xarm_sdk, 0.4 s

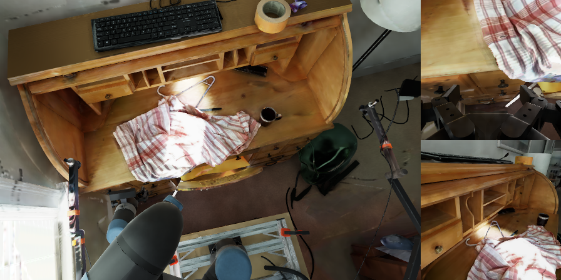R 370 333 206, 61 0 -80, -10 -99 -7, 84. Camera 153 36 1260, 32 -9 -94, -26 -96 0
arm.set_servo_cartesian([369.7, 332.9, 206.3, -175.0, -37.1, -8.8])
arm.set_gripper_position(844)

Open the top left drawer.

arm.set_servo_cartesian([358.6, 352.3, 180.7, -173.8, -36.2, -8.9])
arm.set_gripper_position(845)
